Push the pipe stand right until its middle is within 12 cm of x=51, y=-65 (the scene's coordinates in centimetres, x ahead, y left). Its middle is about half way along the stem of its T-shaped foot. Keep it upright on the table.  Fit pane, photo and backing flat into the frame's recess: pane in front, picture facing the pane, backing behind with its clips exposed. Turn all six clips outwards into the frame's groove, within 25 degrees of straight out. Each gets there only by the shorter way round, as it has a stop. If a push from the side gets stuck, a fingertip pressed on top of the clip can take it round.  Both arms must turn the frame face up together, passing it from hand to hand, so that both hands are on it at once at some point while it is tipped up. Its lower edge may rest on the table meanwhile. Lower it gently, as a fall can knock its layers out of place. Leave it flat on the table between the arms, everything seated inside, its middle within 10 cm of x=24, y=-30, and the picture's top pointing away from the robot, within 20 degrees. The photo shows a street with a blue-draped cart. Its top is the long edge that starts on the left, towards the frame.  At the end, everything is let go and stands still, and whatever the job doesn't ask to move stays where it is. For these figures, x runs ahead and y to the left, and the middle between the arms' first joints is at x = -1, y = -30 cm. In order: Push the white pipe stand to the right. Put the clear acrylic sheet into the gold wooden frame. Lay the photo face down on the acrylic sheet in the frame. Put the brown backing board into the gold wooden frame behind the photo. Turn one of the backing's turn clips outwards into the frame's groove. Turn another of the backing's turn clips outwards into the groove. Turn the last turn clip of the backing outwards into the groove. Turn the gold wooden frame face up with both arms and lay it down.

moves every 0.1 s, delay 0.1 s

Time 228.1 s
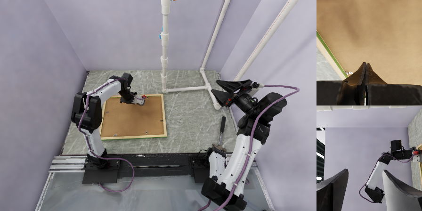C559 R562611342448503585501600498052 L454703376520598505477510403000

L473493494501505500500
L475494492500505500500
L476493493500504500500
L479493494
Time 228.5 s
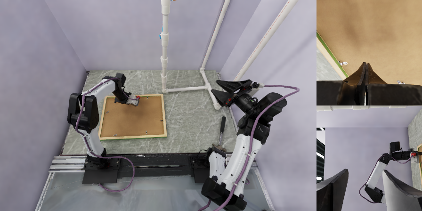C559 R562611342448503585501600498052 L446704376519598505475510404000

L483493493
L485493492
L486492492
L486492492
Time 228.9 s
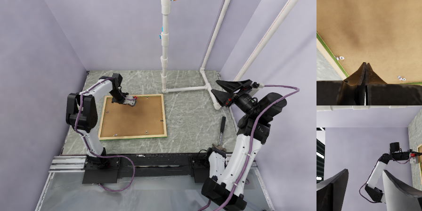C559 R562611342448503585501600498052 L441705376519598505474510404000

L486492492
L489492492
L492492493
L494492493
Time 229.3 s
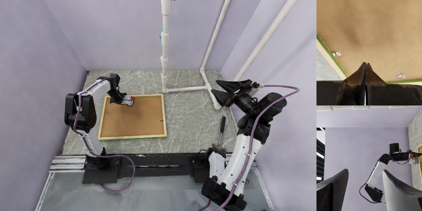C559 R562611342448503585501600498052 L439705376518598505474510404000

L496491493
L496491493
L496491493
L496492494
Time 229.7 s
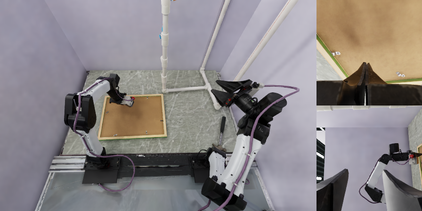C559 R562611342448503585501600498052 L438704375518598505473510404000

L498495495
L501500497
L502503497
L502503499
